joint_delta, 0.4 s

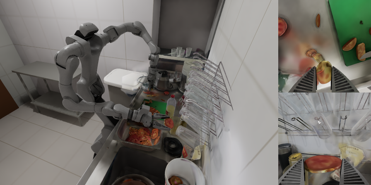R joints -87 -9 -3 -114 9 -19 7, 621 -156 211, 95 24 -21, 23 -97 -4, 89. L joints -52 70 155 -106 -116 51 16, 361 369 106, -2 -6 -100, -25 -97 6, 36. Camera 656 -802 878, -28 77 -56, 94 34 0

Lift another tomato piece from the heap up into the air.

R515501517515504496496495 L446486469472482577519498
